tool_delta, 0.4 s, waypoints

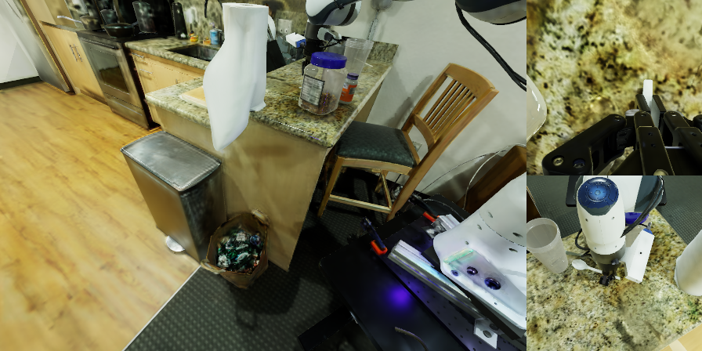R 196 303 921, -4 100 -2, -16 2 99, 9. Camera 325, 4 67 74, 100 -6 0

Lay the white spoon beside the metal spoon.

R500502504499501499521
